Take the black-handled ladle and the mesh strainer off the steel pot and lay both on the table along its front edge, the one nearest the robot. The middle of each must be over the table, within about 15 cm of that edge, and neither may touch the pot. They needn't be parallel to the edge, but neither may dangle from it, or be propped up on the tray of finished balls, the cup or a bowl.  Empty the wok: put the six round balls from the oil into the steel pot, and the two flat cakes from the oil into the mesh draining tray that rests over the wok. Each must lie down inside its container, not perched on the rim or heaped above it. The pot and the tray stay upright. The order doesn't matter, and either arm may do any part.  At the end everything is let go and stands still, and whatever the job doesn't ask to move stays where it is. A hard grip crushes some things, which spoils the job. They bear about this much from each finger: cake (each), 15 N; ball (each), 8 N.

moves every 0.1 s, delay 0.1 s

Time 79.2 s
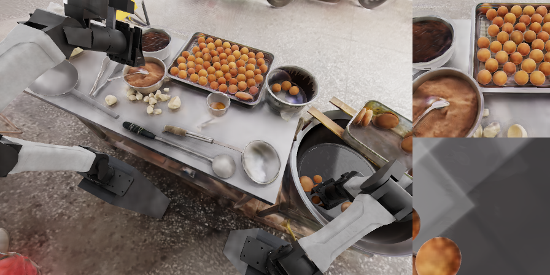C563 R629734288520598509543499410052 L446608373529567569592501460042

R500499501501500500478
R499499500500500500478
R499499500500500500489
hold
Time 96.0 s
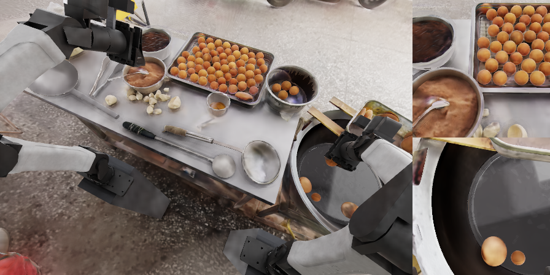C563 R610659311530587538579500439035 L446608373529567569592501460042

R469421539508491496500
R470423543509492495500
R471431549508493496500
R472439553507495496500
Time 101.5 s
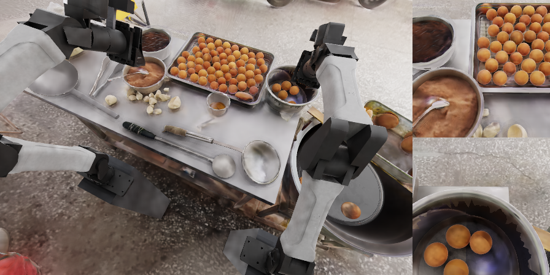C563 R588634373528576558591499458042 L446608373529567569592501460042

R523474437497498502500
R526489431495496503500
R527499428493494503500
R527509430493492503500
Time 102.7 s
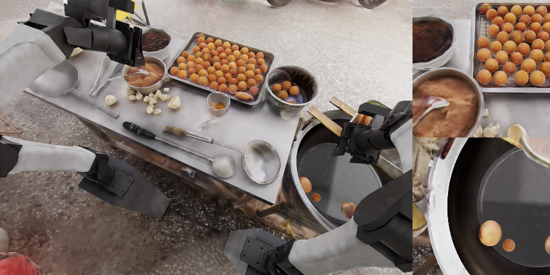C563 R614651306511595530594500465056 L446608373529567569592501460042

R527568465494489502500
R525575468495490502500
R526576472498492500500
R526575481501493498500
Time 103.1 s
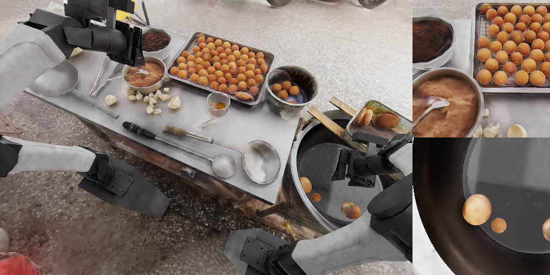C563 R620673291504598520596502471056 L446608373529567569592501460042

R526574487504494497500
R525568496505495495500
R523562501506496495500
R520550506506497494500
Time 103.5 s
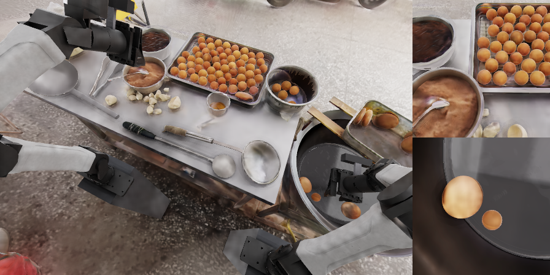C563 R624697283501599517596504473056 L446608373529567569592501460042

R518542508507497495500
R516531510506498495500
R516525511506498495500
R515514512506499496500
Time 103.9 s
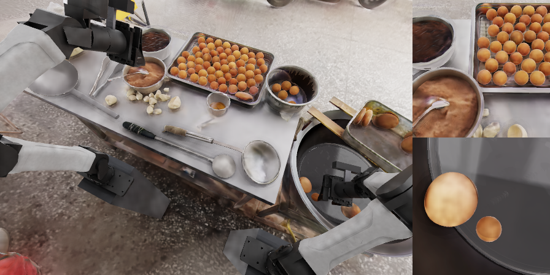C563 R625710282501598517597503475056 L446608373529567569592501460042

R515506512505499496500
R513502510505499496500
R511501509505499497500
R508502507504499498500
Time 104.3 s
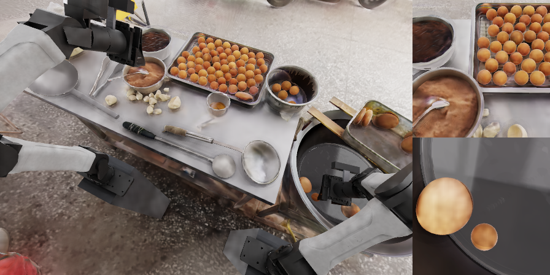C563 R627713283503598519597502475056 L446608373529567569592501460042

R506502506503499499500
R506502505
R504501503
R502501501
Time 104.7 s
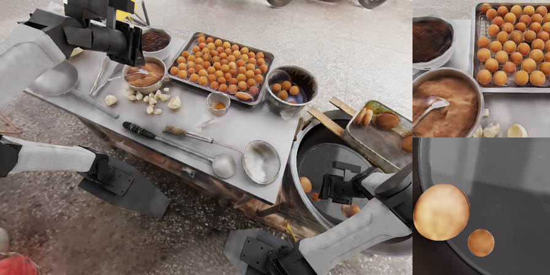C563 R628713285504598521597501476056 L446608373529567569592501460042

hold
hold
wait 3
R501504503499496500500
R502509506498491500500
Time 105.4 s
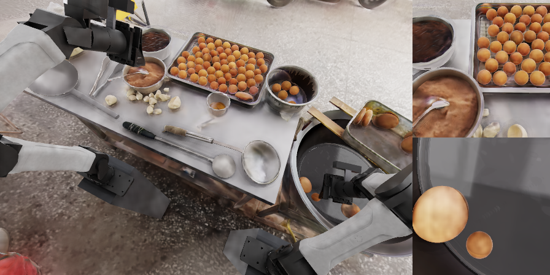C563 R629713285504597522597501476056 L446608373529567569592501460042

R502514508495481500500
R499517507492472500500
R495519506489464501500
R493521503487459501500
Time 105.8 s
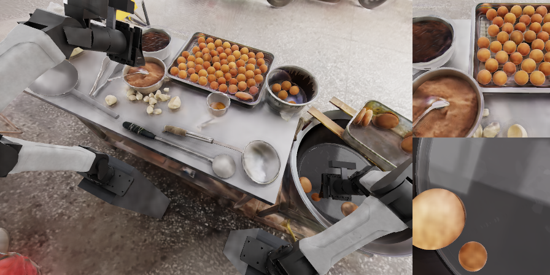C563 R632718288502598521600499493056 L446608373529567569592501460042

R493525499488467500500
R494529496490476500500
R495527495493487500500
R497523496495493500500
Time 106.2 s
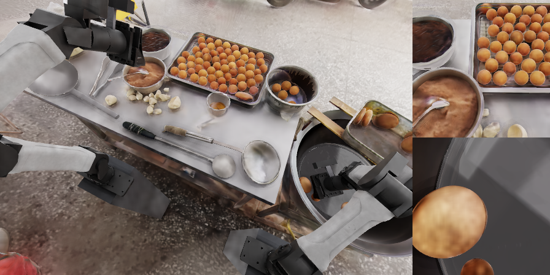C563 R630727290496599513597501523056 L446608373529567569592501460042

R499515499497496499500
R502510502498497498500
R503507503498498498500
R503507503498498497500
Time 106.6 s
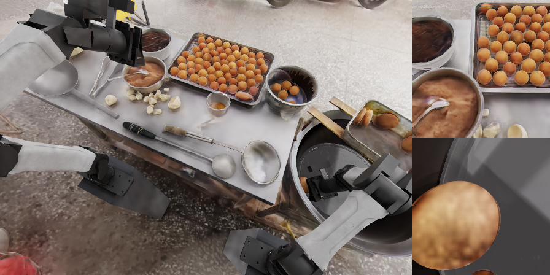C563 R629733288493599511596503527056 L446608373529567569592501460042

R501504502498499498500
R500502501
hold
hold
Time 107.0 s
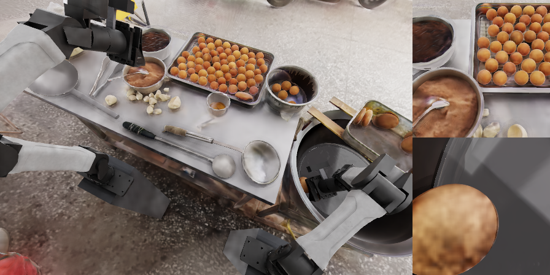C563 R629734289494599511596503527056 L446608373529567569592501460042

hold
hold
R499500500498499499478
R499500499499499499478
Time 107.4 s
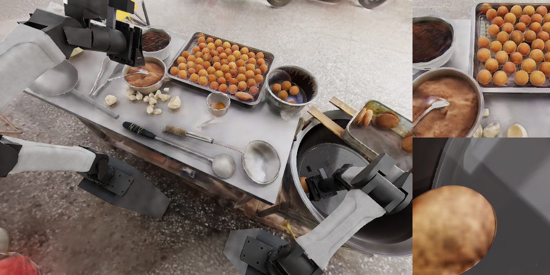C563 R630734289495599510596502528050 L446608373529567569592501460042

R499500499499500500489
hold
hold
hold
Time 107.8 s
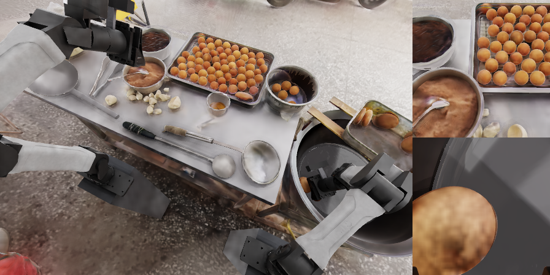C563 R630734289496599509596502528034 L446608373529567569592501460042

R501490502501500500500
R504481504
R504466507
R505452510
R506433517502500498500
R507422522503500497500
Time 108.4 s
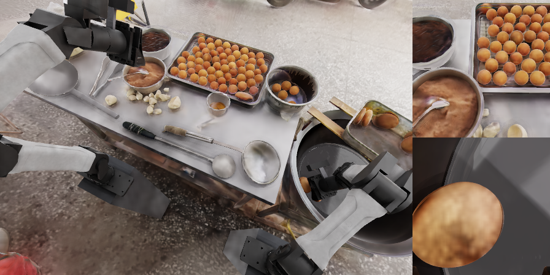C563 R629729289493600507596504528034 L446608373529567569592501460042

R503417524503502497500
R497419521503504499500
R491420519505509500500
R487421518506512500500
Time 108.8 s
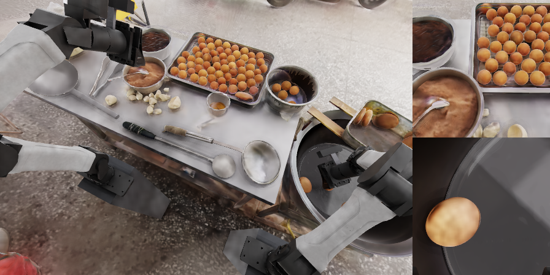C563 R631706298498599511596499528034 L446608373529567569592501460042

R484418522510517499500
R482415527514521499500
R479415533518525498500
R478415536521528498500
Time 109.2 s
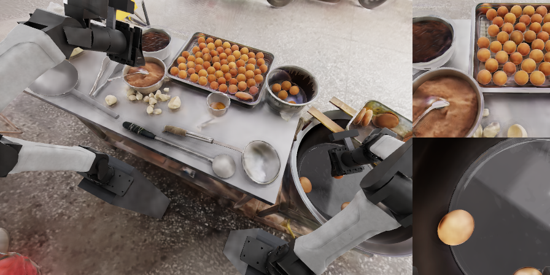C563 R629683305505598520599492514034 L446608373529567569592501460042

R475419539523530498500
R473422541525532498500
R472425544526533497500
R474427547526534496500
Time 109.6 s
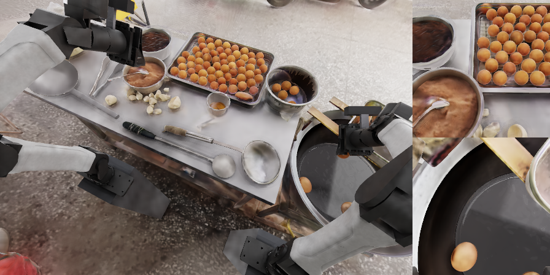C563 R622659318517591537598487486034 L446608373529567569592501460042

R475429550526535495500
R476429552526536495500
R477429558526535494500
R478428562527533493500
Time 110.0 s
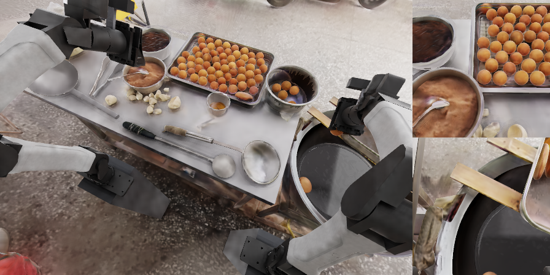C563 R611643334533582547589488457034 L446608373529567569592501460042

R477437565525530493500
R477454564520527496500
R479486561513523499500
R480510555506519501500
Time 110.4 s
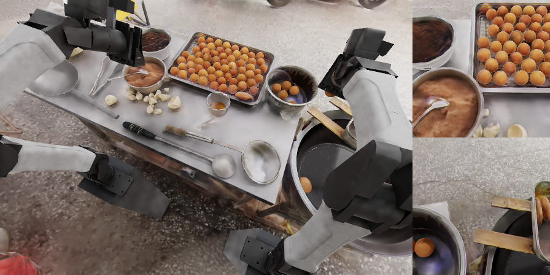C563 R601621360552564557576496435034 L446608373529567569592501460042

R486532543501514501500
R491540537499510501500
R498542527498507501500
R502539525500505501500
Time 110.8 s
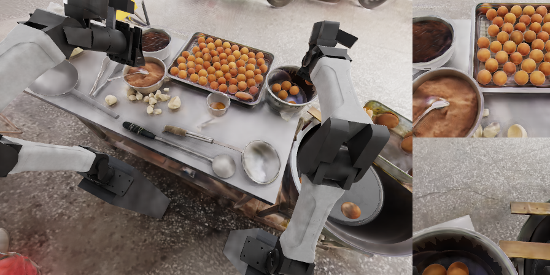C563 R594632377557562553569498428034 L446608373529567569592501460042

R506533517501504500500
R506528514501503500500
R506519513503503500500
R506512515505502499500
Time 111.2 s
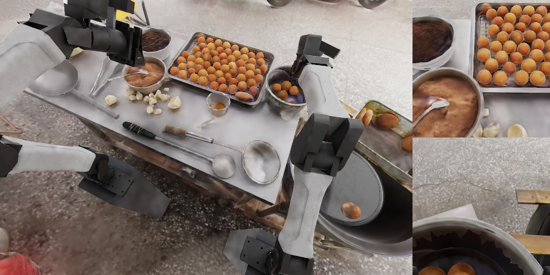C563 R595646382558565549568495426034 L446608373529567569592501460042

R506507512506502499500
R506503512506501499500
R505500509505501500500
R504502506503501500500
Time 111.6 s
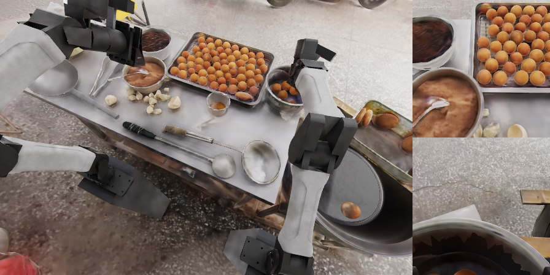C563 R595650384558564550567496426034 L446608373529567569592501460042

R504503503
R504501503
R504498503503501500500
R504497504503501500500
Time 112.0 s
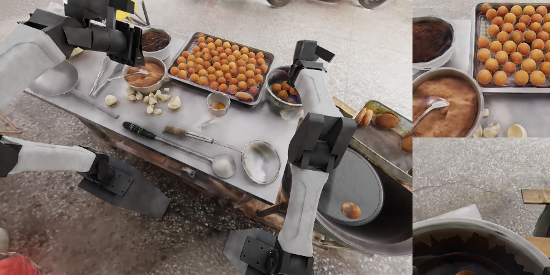C563 R595651385558564550567496426034 L446608373529567569592501460042

R504498503
R503499501
R503500500
hold
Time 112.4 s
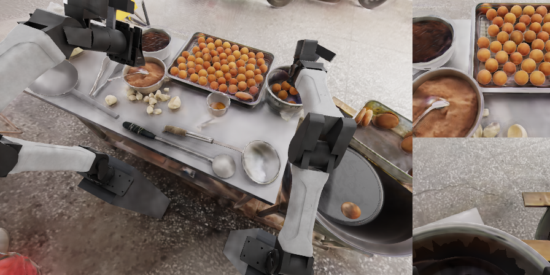C563 R596650386559563551567498426034 L446608373529567569592501460042

hold
hold
hold
hold
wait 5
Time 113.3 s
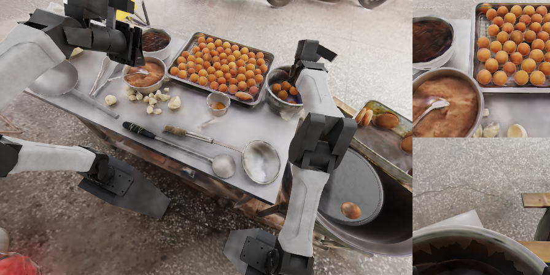C563 R597650386559562551566498425034 L446608373529567569592501460042

hold
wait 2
R499499500500500500509
R499499500500500500509
R499499500500500500506
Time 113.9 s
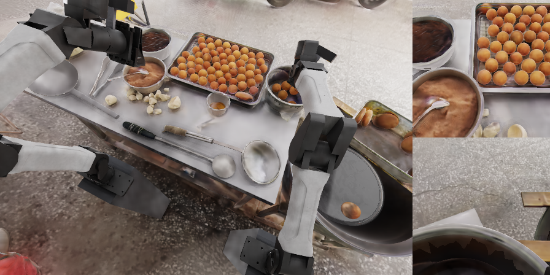C563 R597651386559563551566498425040 L446608373529567569592501460042

hold
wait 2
R499488499
R498478497501500500500
R498466493
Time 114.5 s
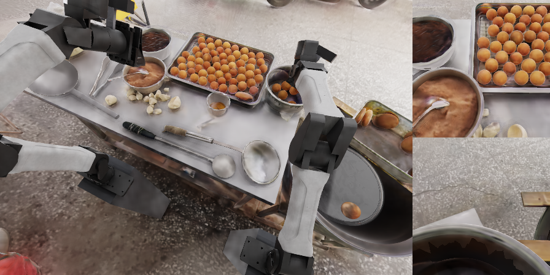C563 R596651385559563551566498425043 L446608373529567569592501460042

R498454490
R498442484503500499500
R499430481505500499500
R501427476506500499500
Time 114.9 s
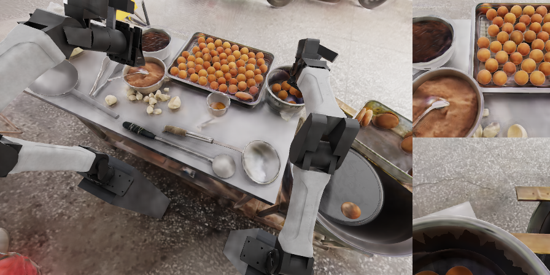C563 R596647382558565548566496425043 L446608373529567569592501460042

R503436470505500499500
R507453459502501500500
R512466451500502501500
R519476443500504501500
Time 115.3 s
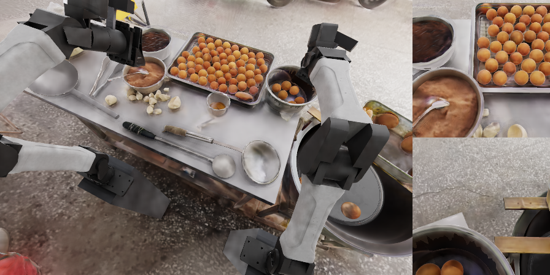C563 R596631372559564549565498424043 L446608373529567569592501460042

R523478440502505502500
R526483436503507503500
R528487436505509503500
R530497437505512504500
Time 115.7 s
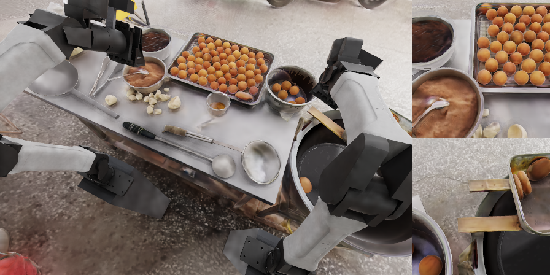C563 R603630349561568540559495419043 L446608373529567569592501460042

R530507439505514505500
R530517443504515506531
R530523444504516506531
R530527447504517506519
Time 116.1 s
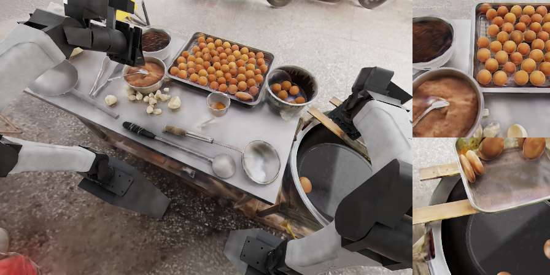C563 R613637326563573527544496410064 L446608373529567569592501460042

R531528449504518506500
R532531454505517505500
R532533457505517504500
R532539460505515504500
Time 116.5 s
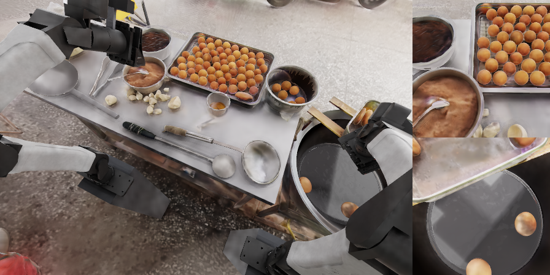C563 R623651305561579511524495403074 L446608373529567569592501460042

R533545463504514504500
R534555466503512504500
R533561468502510504500
R533563472503507502500
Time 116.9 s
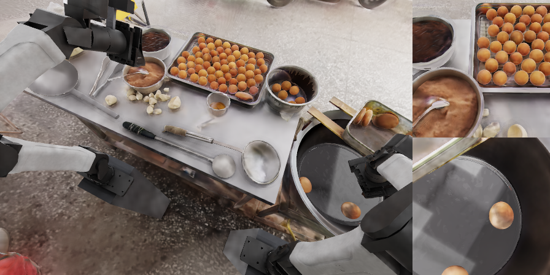C563 R633667289557582500506495400074 L446608373529567569592501460042

R535561477504504500500
R537560483504500497500
R538559488505498496500
R535553496505496495500
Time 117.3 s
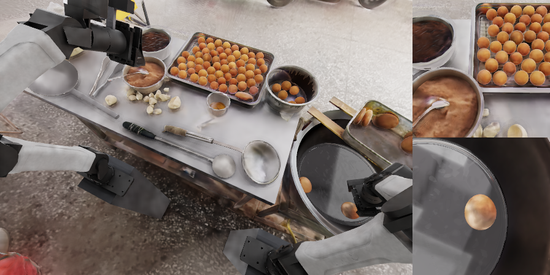C563 R640690277552585494497494400074 L446608373529567569592501460042

R534546502505496495500
R535533509505495493500
R535524513505496492500
R530516512505496493500
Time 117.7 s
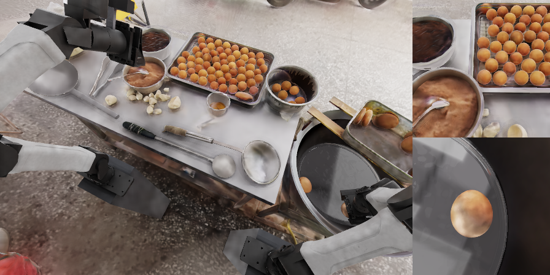C563 R645709274551586495498495400074 L446608373529567569592501460042

R524514510504497494500
R518507507503498496500
R513502506502498497500
R511498505502498497500
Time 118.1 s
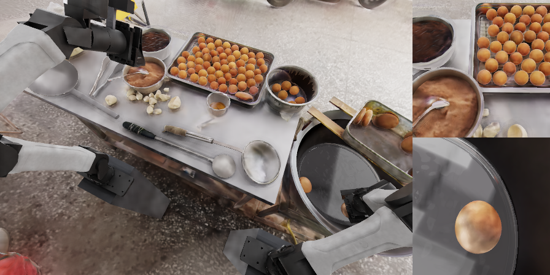C563 R649714275554584497499497400074 L446608373529567569592501460042

R511497505502498497500
R510498504501498498500
R509498504
R507499503
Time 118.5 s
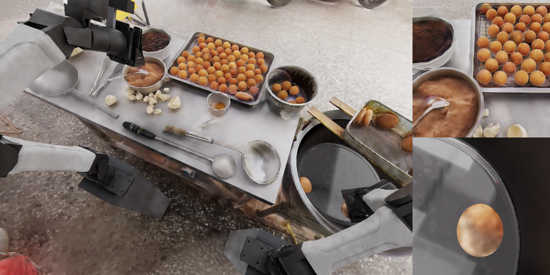C563 R651713276555584498499498400074 L446608373529567569592501460042

R503500501
R499502499
R499502499
hold
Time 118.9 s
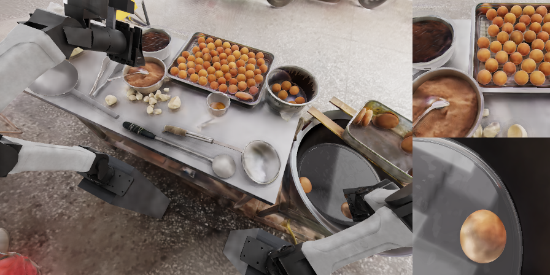C563 R652713277556583499501498400074 L446608373529567569592501460042

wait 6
R501506499
R503512499
R508523498
R511531498
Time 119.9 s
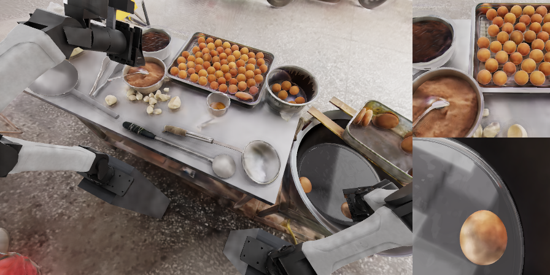C563 R653715277555583499501498400074 L446608373529567569592501460042

R517536498501501499500
R521535499
R524529501
R525523502
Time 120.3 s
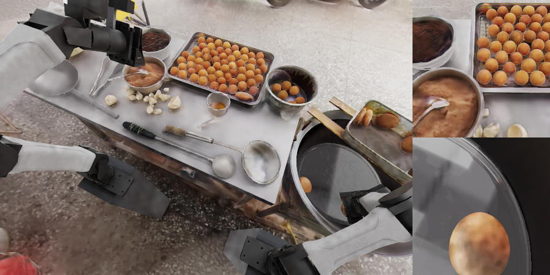C563 R657728275554584498499498400074 L446608373529567569592501460042

R523515503
R520510502
R513507500
R508506499
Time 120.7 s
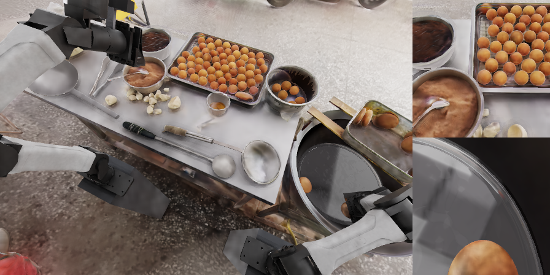C563 R666733276557582499499500400074 L446608373529567569592501460042

R503506498499499503500
R501507497498499503500
R498506497498499503500
R495506497499499503500
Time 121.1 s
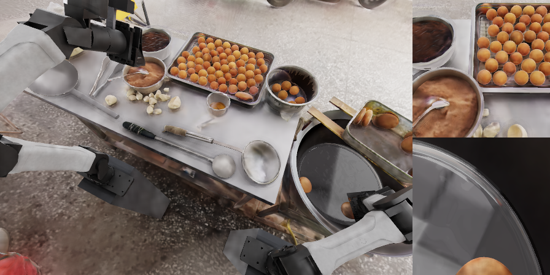C563 R670733277558582499499500400074 L446608373529567569592501460042

R493505497499500503500
R494505497
R494505497
R495505498
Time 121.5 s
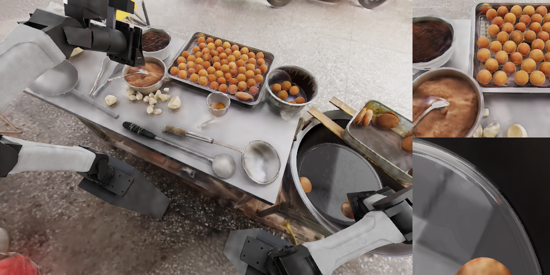C563 R669733277557582499500500400074 L446608373529567569592501460042

R496504498
R497503498
hold
hold
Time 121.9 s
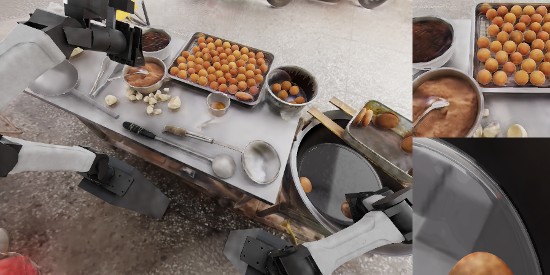C563 R668735276555583499500499400074 L446608373529567569592501460042

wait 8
R501499501500500500488
R501499501500500500488
R501499501500500500495
hold
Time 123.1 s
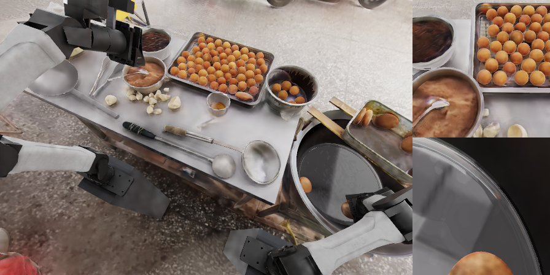C563 R668735276555583499499499400066 L446608373529567569592501460042

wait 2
R501489501500500499506
R501479502
R497464501
R496449502
R497430506501499497500
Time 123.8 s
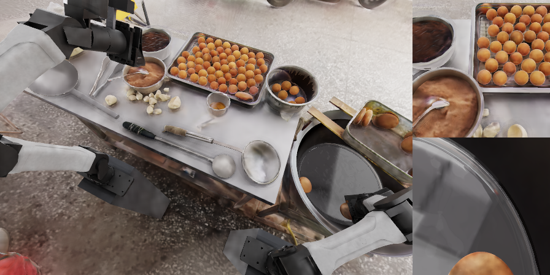C563 R665733274553585498500497400066 L446608373529567569592501460042

R502418509502499494500
R502412513503497493500
R499413515503495492500
R497413519503491491500
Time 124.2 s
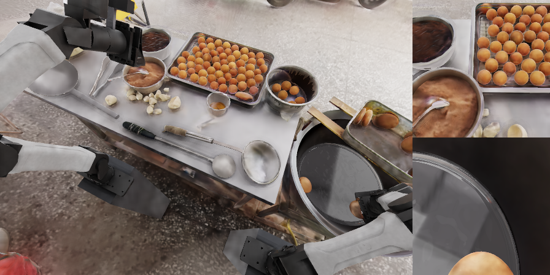C563 R664711275556583499500499400066 L446608373529567569592501460042

R495414520503487490500
R498414525503484488500
R502413529503481486500
R506418534504480485500
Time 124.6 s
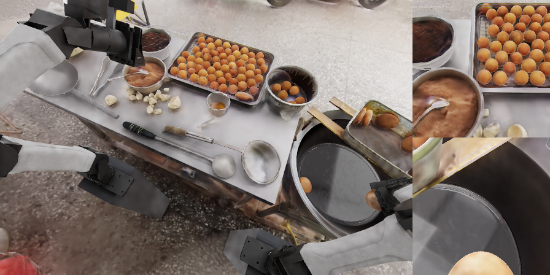C563 R665686281564576509511502401066 L446608373529567569592501460042

R508423537503479486500
R512431542503479486500
R518434547503479485500
R528439558504479484500
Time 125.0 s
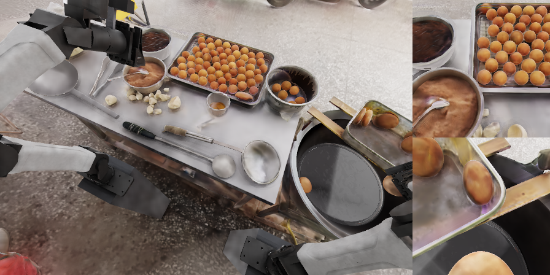C563 R669666292570567524530503405066 L446608373529567569592501460042

R535444564505480484500
R542469567504482486500
R540503564502484490500
R532539552499488496500
